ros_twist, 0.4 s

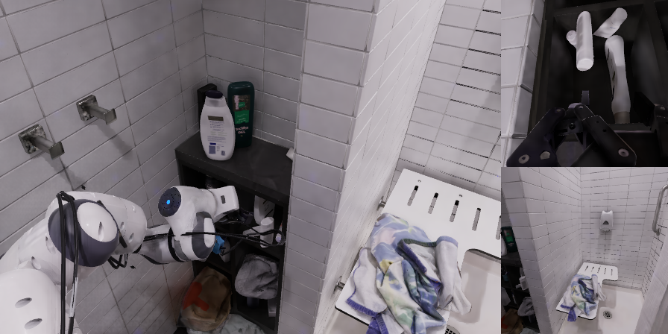R 761 -139 48, 57 -48 -66, 66 75 2, 57. Camera -93 -169 915, 78 1 -63, 1 -100 0

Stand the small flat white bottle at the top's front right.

twist: {linear: {x: -0.005, y: -0.032, z: -0.080}, angular: {x: 0.04, y: 0.08, z: -0.19}}
gripper: {position: 0.057}
